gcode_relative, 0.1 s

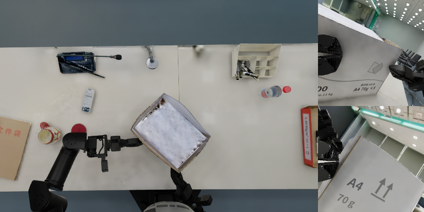R 187 -29 143, 91 42 8, 29 -48 -83, 0. L 319 121 152, 4 -98 -19, -46 15 -87, 0. Camera 474 30 1172, 3 1 -100, 0 -100 -1

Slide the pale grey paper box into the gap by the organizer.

T1 G91 G1 X0.9 Y-1.0 Z0.4
T2 G91 G1 X0.8 Y-0.5 Z0.4
